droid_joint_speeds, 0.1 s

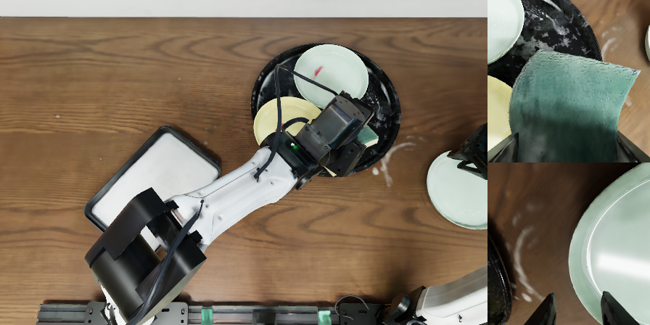R joints -36 111 80 -59 -18 7, 323 -413 77, 17 25 -95, -63 -71 -30, 30. L joints -49 111 80 -14 5 -12, 335 -159 136, 40 -58 -71, -67 -71 20, 55. Camera 64 36 789, 33 1 -94, 1 -100 -1

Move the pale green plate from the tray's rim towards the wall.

[0.35, 0.09, 0.09, 0.11, -0.02, 0.34, 0.67, 0.00, 0.00, 0.00, 0.00, 0.00, 0.00, 0.52]
